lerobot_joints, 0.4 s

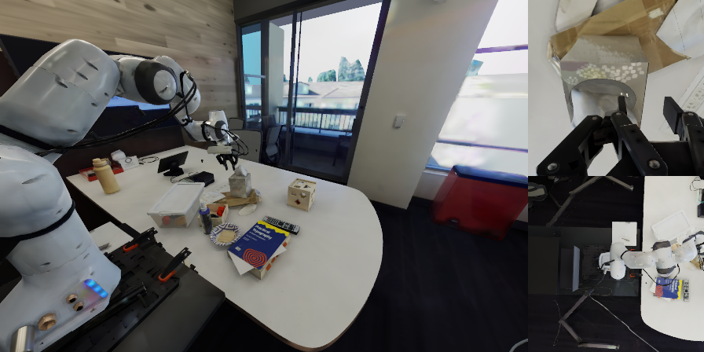R joints 1 46 12 -88 -18 140 2, 733 127 238, 15 -4 -99, -31 95 -8, 44. Camera -6 -540 655, 78 45 -44, 49 -87 -1
{"j1.pos": 0.7, "j2.pos": 46.0, "j3.pos": 11.7, "j4.pos": -87.5, "j5.pos": -18.0, "j6.pos": 140.1, "j7.pos": 2.2, "grip.pos": 50}

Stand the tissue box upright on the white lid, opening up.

{"j1.pos": 2.2, "j2.pos": 53.5, "j3.pos": 10.5, "j4.pos": -80.8, "j5.pos": -18.8, "j6.pos": 141.7, "j7.pos": 3.8, "grip.pos": 50}
